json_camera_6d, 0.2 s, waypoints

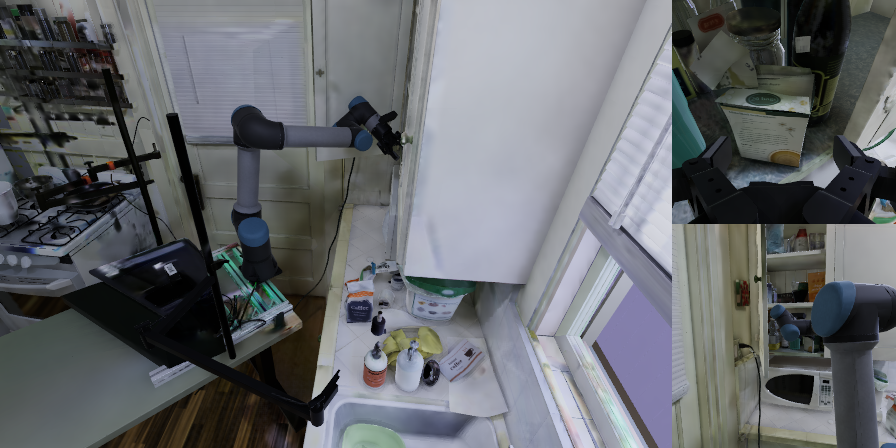R 271 -280 1436, 64 75 -13, -64 44 -62, 85. Camera 1055, 0 -81 -58
{"arm": {"position": [0.271, -0.280, 1.436], "rotation": [0.413, -0.484, -0.772, -0.644, 0.444, -0.623], "gripper": 0.085}}

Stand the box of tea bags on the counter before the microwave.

{"arm": {"position": [0.282, -0.278, 1.440], "rotation": [0.395, -0.475, -0.786, -0.677, 0.428, -0.598], "gripper": 0.085}}
